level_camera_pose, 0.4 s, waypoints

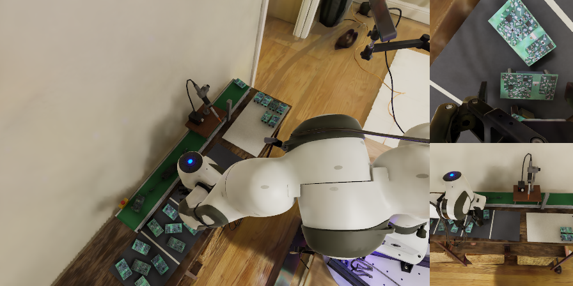R -61 965 338, 2 100 8, -100 2 -8, 88. Camera 993, 0 86 51, 100 0 0
R485741334502600508400502492088

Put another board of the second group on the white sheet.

R485742334499600508400500493088
